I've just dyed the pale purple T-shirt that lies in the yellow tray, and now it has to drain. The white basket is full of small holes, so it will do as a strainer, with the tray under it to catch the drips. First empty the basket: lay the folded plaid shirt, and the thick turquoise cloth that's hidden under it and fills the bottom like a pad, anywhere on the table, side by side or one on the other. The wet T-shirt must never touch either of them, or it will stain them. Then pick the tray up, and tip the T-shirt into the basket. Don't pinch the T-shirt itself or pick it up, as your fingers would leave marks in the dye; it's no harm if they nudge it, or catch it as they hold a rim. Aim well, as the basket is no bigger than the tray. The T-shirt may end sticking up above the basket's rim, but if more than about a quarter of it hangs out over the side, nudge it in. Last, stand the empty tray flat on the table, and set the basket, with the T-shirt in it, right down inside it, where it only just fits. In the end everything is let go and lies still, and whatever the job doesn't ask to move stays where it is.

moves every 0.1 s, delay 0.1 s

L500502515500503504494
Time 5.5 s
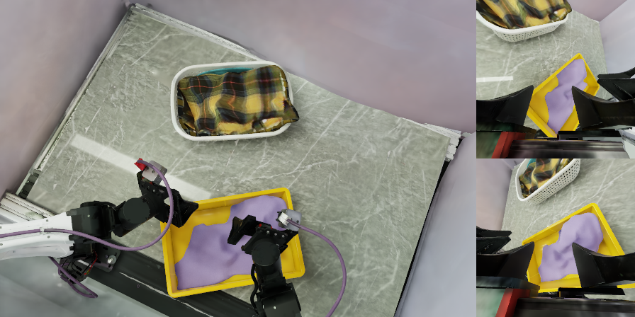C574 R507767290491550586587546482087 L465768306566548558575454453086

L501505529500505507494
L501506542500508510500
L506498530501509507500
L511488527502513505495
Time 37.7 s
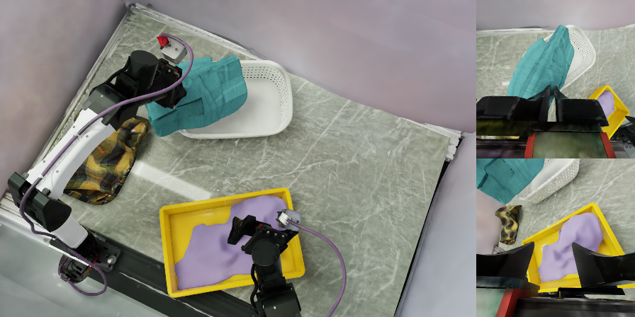C574 R507767290491550586587546482087 L463746370551564558583483446009

L460501497503476501492
L459502497502476501492
L458502497502475501492
L457507495501476502492
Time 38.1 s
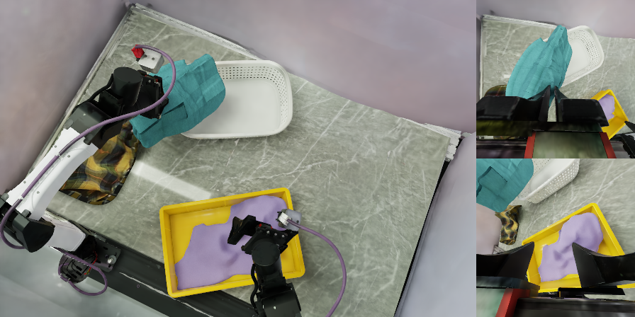C574 R507767290491550586587546482087 L451745364539563567591483462009

L455507492500475503492
L454508491500474504492
L454510490499475505492
L452512489498475505492
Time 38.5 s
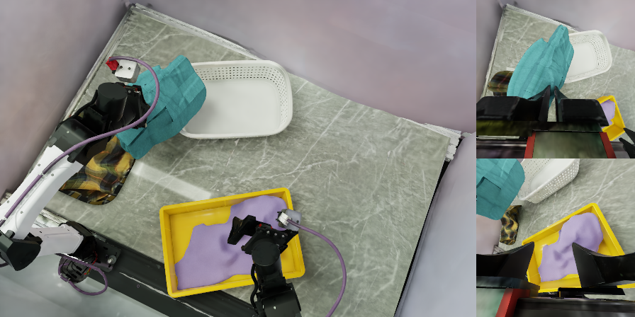C574 R507767290491550586587546482087 L440744359526562574596483480009

L451513488497475505492
L452513488497475506492
R514496497501499497500 L453517488497477506492
R528491494501498494500 L454522488497480507492
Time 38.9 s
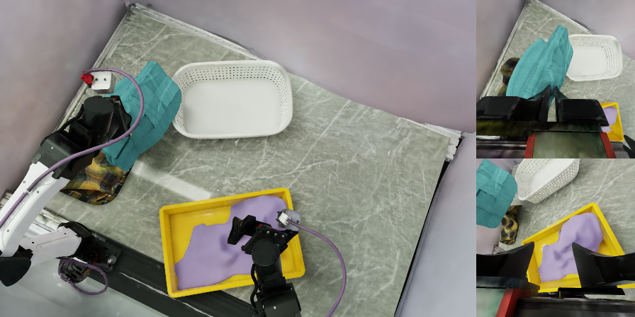C574 R507767290491550586587546483087 L428745352512563577599483498009

R540487491502497491500 L454526487496481507492
R529490491501496492500 L465521493497485507492
R525489491500492491500 L468523494497489506492
R524488491500490490500 L468529494496491506492
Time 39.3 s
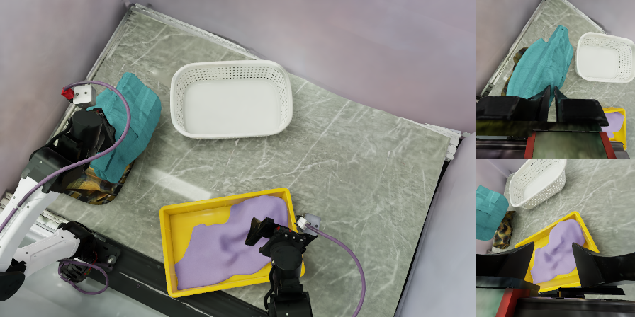C574 R519764288497548588589541481087 L417749346502565576598484511009

R534483490501491489500 L463536491495492507492
R525485492501492492500 L474526496497495506492
R520485491501490492500 L478526498497498505492
R521485491501489491500 L478529499497499504492
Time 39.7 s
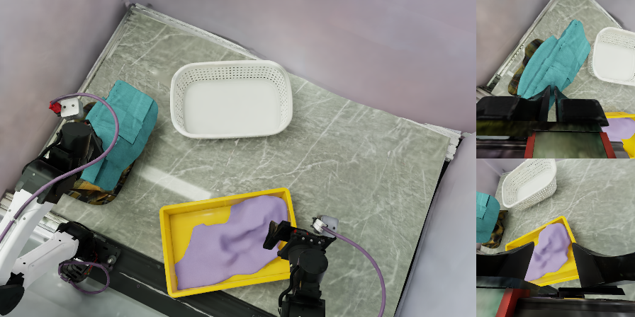C574 R531761287500548588592534482087 L407757341494567574597487519009

R529484490502489490500 L472537497496500505492
R523486492502491492500 L480529499496501504492
R520485493502489491500 L479525506497502504492
R520486493501488491500 L475523514497503504492
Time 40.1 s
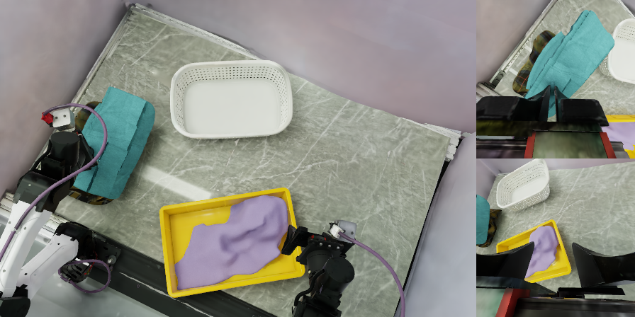C574 R541757284502546589595526485087 L400766338492569572597489521009

R529484492501489490500 L466529516497502504492
R523487494501491493500 L475523514497503504492
R520487494502489492500 L479521516498505504492
R521486493502488492500 L479521518499506503492
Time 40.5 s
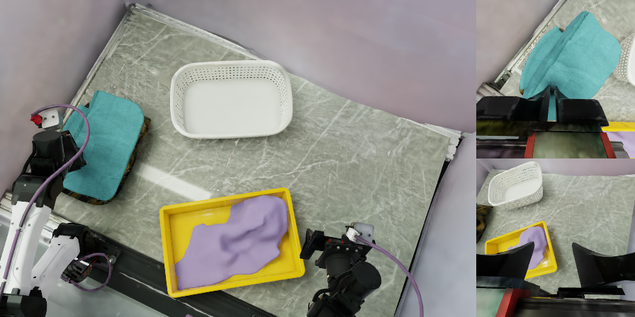C574 R552754282503546589598518488087 L390773339489571570596491525009

R527484492502489491500 L475527519498505503492
R521484494503491492500 L478525516497504503492
R513487496503489493500 L495523512497505503492
R508491496502490495500 L506520508499505502492
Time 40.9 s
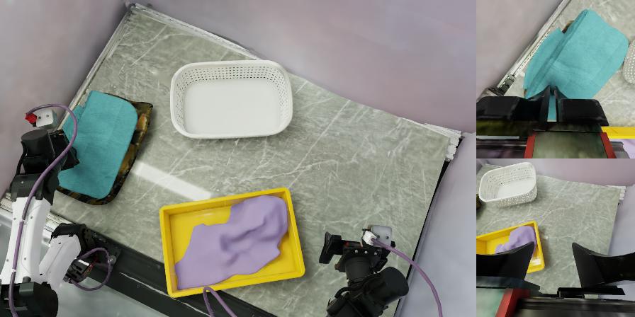C574 R562751280503545589599510492087 L383778341489571569597491524009

R511488495502492496500 L510521505499503502492
R510488497502493496500 L509520504
R506491498502493498500 L506517504
R503493498502493499500 L503515504498498502492
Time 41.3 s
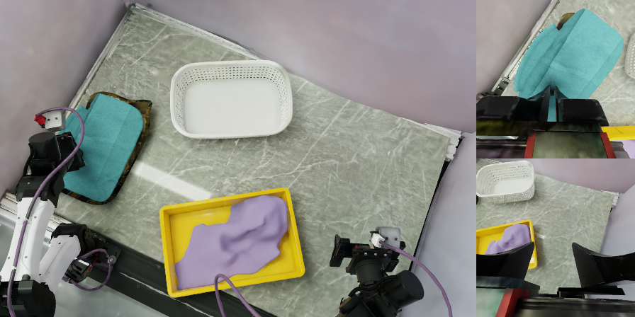C574 R568749279502545589600504495087 L387783342493571570598491518009

R502493498502494499500 L501515503498497502492
R502492498502495499500 L501514502498497502492
R501491499502495499500 L501515501498497502492
R502492499502495500500 L501515501497497502492
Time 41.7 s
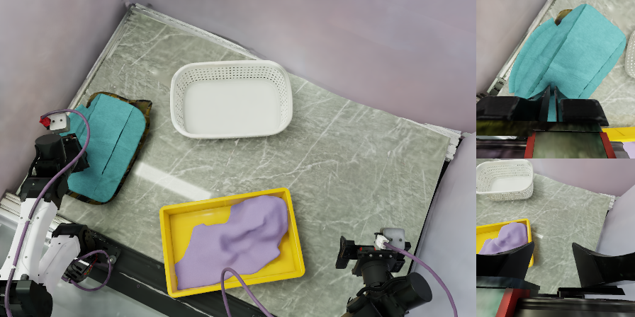C574 R571748278502544590600501498087 L389785342494570571598491518009

R499493499502495501500 L499513502497497502492
R497495499502496502500 L497512502496497503492
R494495500502496502500 L496511502496497503492
R494495500502497502500 L496511502496497503492
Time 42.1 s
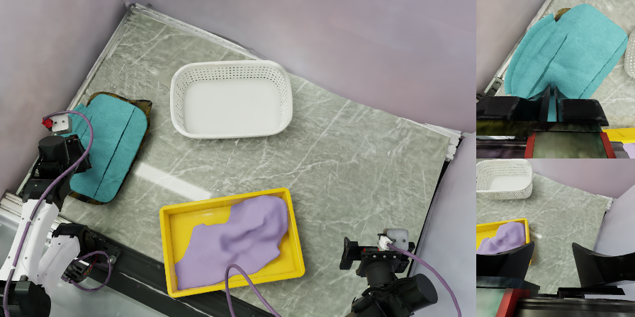C574 R572748278501544590600500499087 L390786342494570571598491518009

R494495500502497502500 L496511502496498502492
R494495500501497502500 L496511502496498502492
R495495500501497502500 L496509501497498502492
R496496500 L497507500498498502492
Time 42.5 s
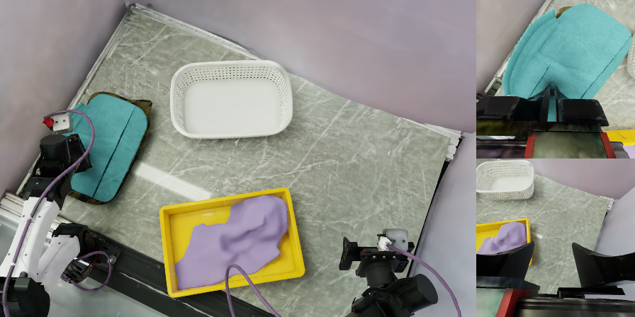C574 R572747278500543590600501500087 L389787342492571570598492519009

R498499500 L498504499
R499502500 L499503499
L500502499
L500502499
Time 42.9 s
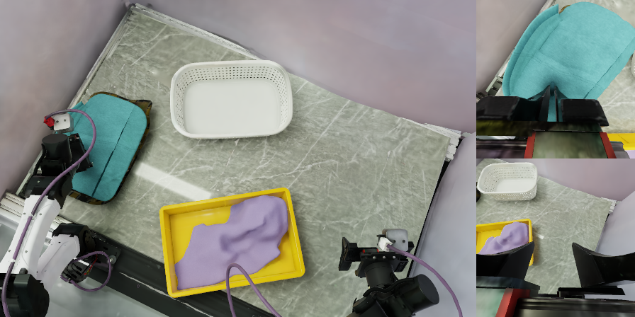C574 R571746278497543590600502502087 L389788342490571569598493520009

L500502499
L500501499
hold
hold
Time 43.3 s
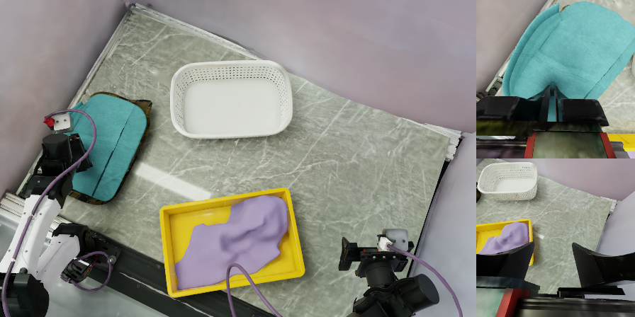C574 R571746278497543590600502502087 L389788342490571569598494521009

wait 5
L500500499499501500514
L501499499499501500512
L501499499499501500510
hold
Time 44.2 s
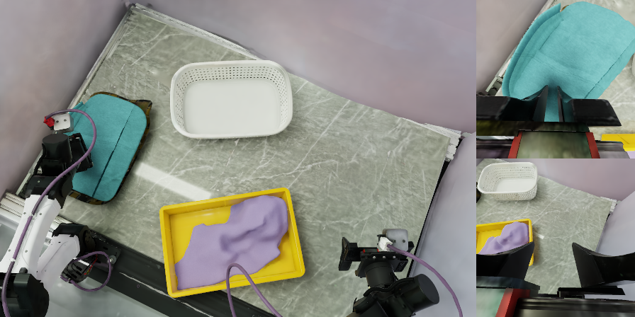C574 R571746278497543590600502502087 L389788342490571569598494521020

L501484498
L502469498
L513451494
L523438492
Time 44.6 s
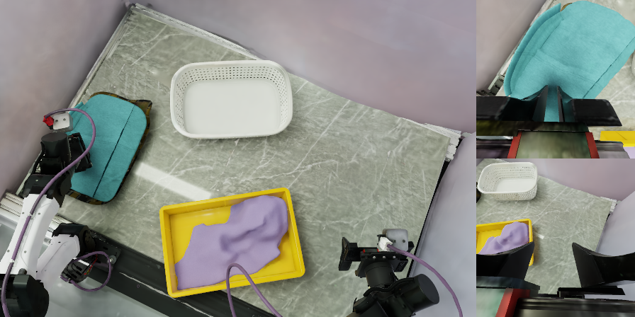C574 R571746278497543590600502502087 L389785342490573568598494521020

L533443486502503499500
L532454480501504500500
L530475477499508500500
L531489478499513500500
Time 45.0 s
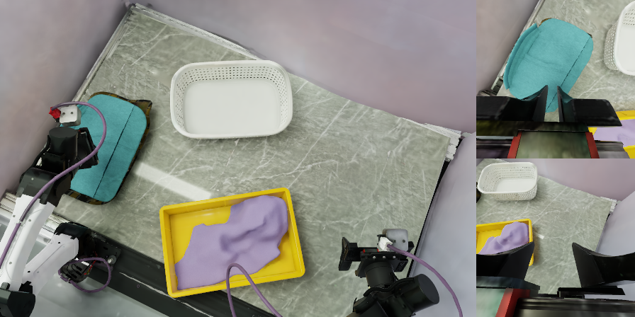C574 R571746278497543590600502502087 L401770339498572569599493510020

L532496481500517500500
L536498484502520499500
L539500484502522498500
L541504484501524498500
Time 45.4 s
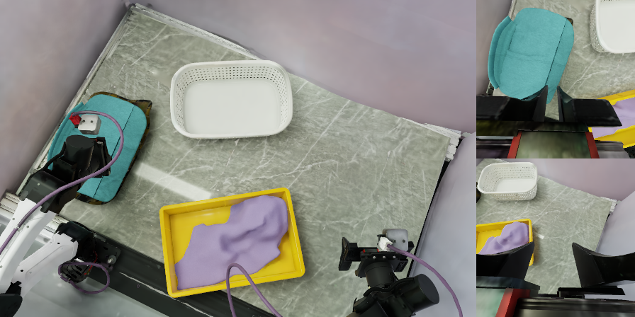C574 R571746278497543590600502502087 L412769333511574567599493492020

L543505485502526498505
L545503486503527497505
L548503488503528496505
L549502488503528496500
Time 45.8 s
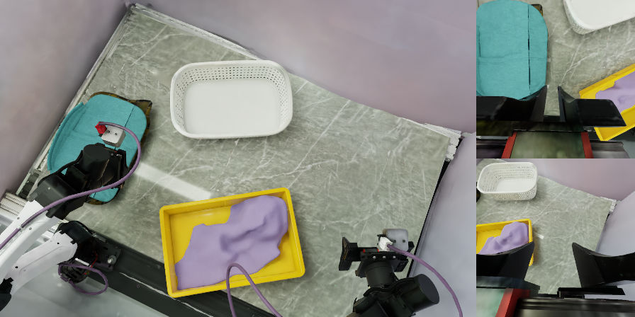C574 R571746278497543590600502502087 L424772326527575560594492467024

L550502489503528496500
L550502488503528495500
L551501488503528494500
L551501487503529494500
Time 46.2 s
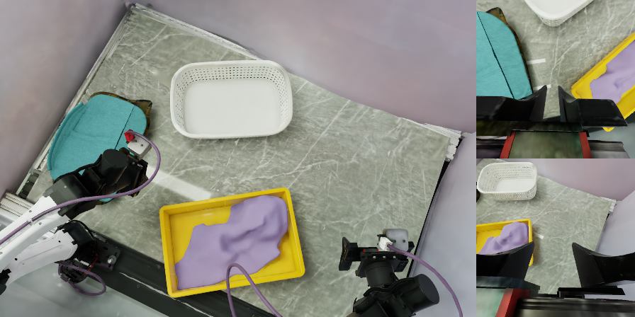C574 R571746278498543590600502502087 L437775322542576549582491443025

L552501486503529494500
L552500485503530493500
L553498485503530492500
L554495485503530492500
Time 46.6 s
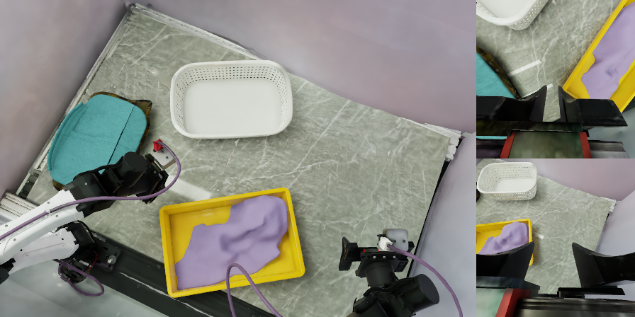C574 R571746278498543590600502502087 L449780316554577534564489424025

L553492487504529491505
L551487489504526490505
L546482493505522488500
L536479496505516489500
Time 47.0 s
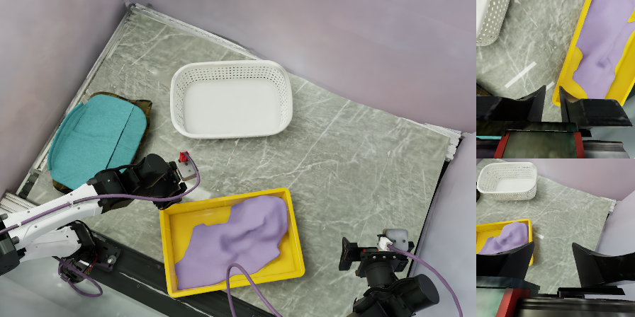C574 R571746278498543590600502502087 L460785311560578517544486411029

L532480497504514490500
L530481497504513490500
L530482497503513491500
L527483497503512491500
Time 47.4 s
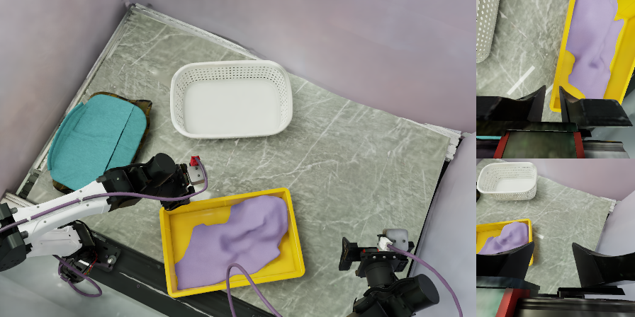C574 R571746278498543590600502502087 L466785310563577510533485407029

L525482498503511491500
L525482498503510491500
L525482497503510492500
L525483497503509492500
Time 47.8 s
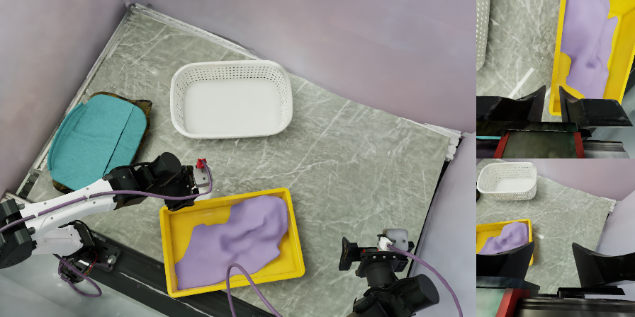C574 R571746278498543590600502502087 L469785308564576505526485405029

L522482498503508492500
L518482500503506492500
L516482501503505492500
L515481501503504492500
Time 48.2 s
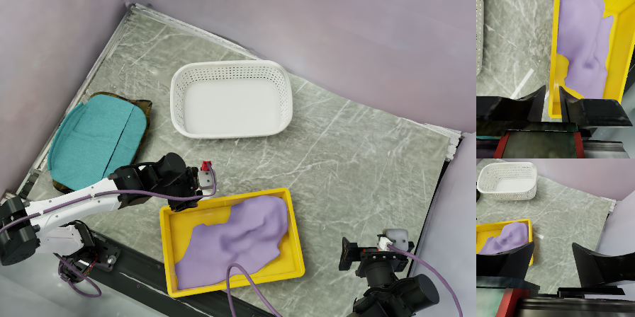C574 R571746278498543590600502502087 L471786308565576502522484404029

L515482501503504492500
L515482502503503492500
L514484502503503493500
L509488501502502495500
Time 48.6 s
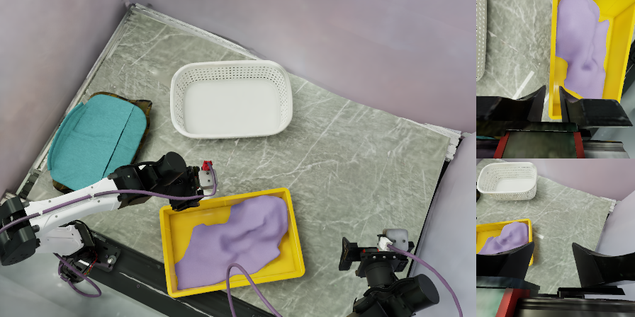C574 R571746278498543590600502502087 L473784308566575502520485403029

L504494500501501497500
L501498499
hold
hold
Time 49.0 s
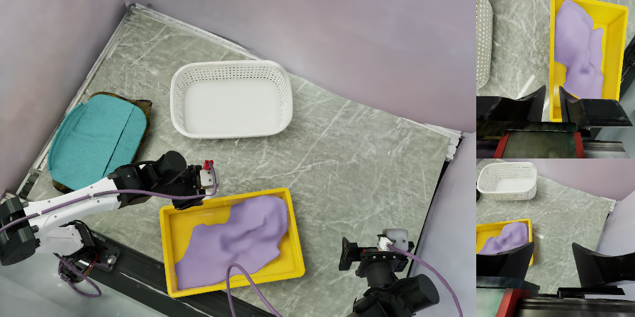C574 R571746278498543590600502502087 L475781308570571502518486403029

L498500500
L498500500
L498500500
L498500500
L498501500
L498501500
L498501500
L498501500
L498502500
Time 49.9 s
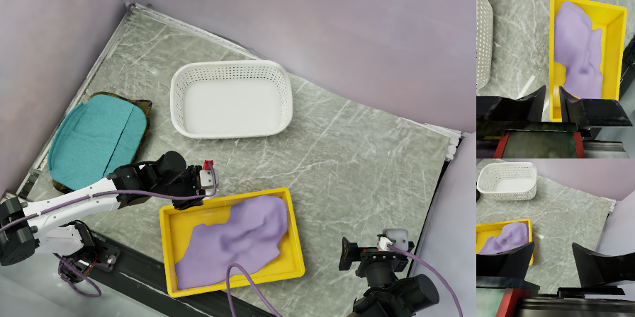C574 R571746278498543590600502502087 L476780308570571502517486403029

L498502500
L498503500
L502517499
L506531498
L507534498
L509539499
L511538501
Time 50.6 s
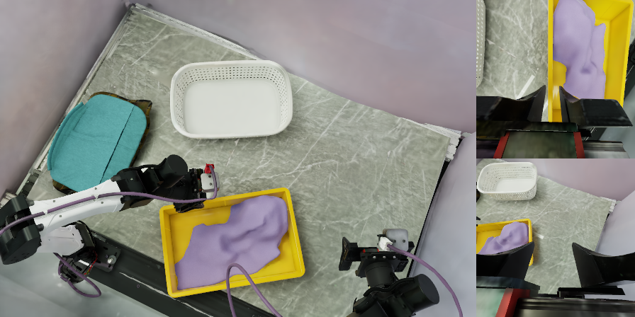C574 R571746278498543590600502502087 L476787307570571501517485403029

L511538502
L510539502
L509538503
L509536504
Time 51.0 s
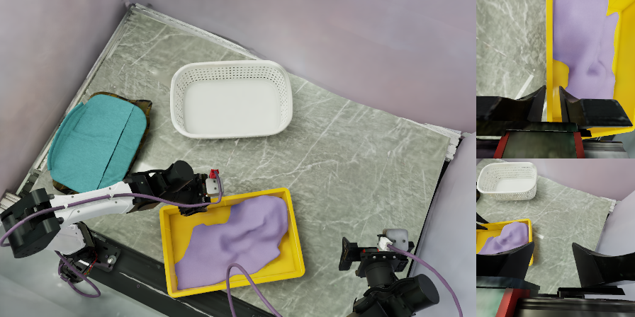C574 R571746278498543590600502502087 L478797306569572500516484403029

L507527503502499499470
L506517503502499499470
L505508503502499499481
L503507502501499499488
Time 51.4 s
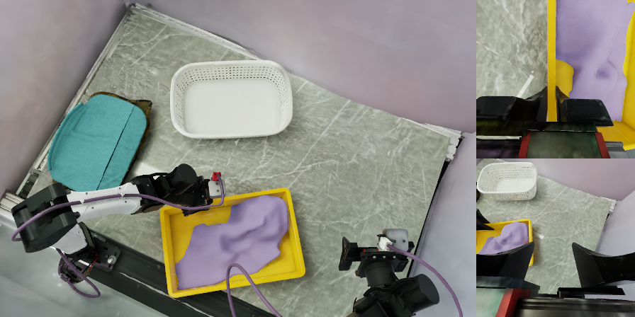C574 R571746278498543590600502502087 L479804307570572501517485403013

L503507502501499500488
L503507501501499500488
L502507501
L499507500
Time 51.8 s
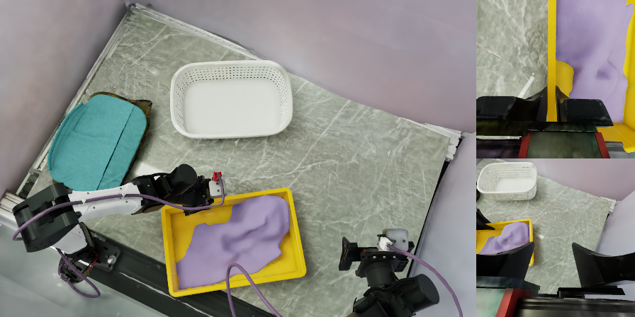C574 R571746278498543590600502502087 L480804307571570502516486402013

L497498500
L495489500499499503490
L494481501499499503490
L494473501499499503490
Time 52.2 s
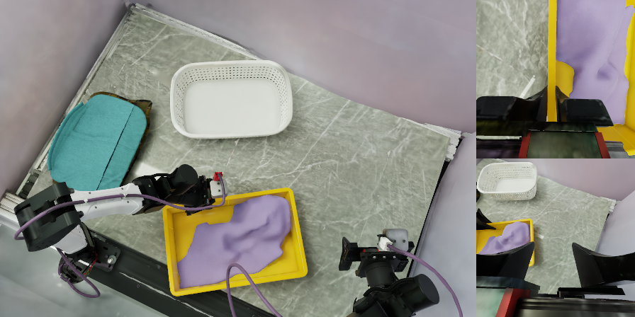C574 R571746278498543590600502502087 L481804307572570502516487402013

L495465502
L499457503
L502460504
L506464503500501495490
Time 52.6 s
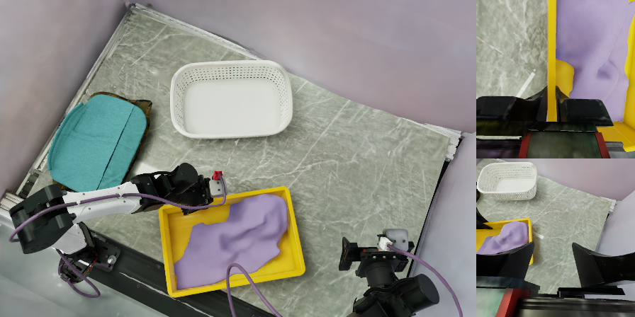C574 R571746278498543590600502502087 L478801307566575502519487403013

L508468503500501494490
L510469503501502493490
L510469503501502493490
L510470503501502492490
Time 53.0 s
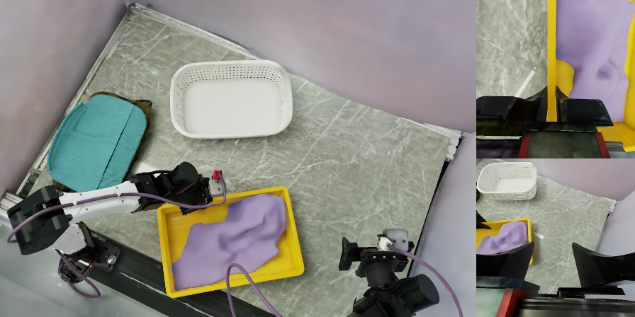C574 R571746278498543590600502502087 L477800307565576502519487403013

L511472503501501492490
L511476503500501492490
L510484501499501494490
L507492499498501496490
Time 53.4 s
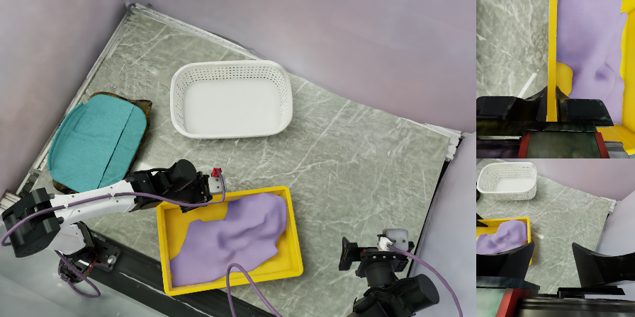C574 R571746278498543590600502502087 L478794308568574504518488402013

L504498496498501498490
L502500496
L502500497
L501501498
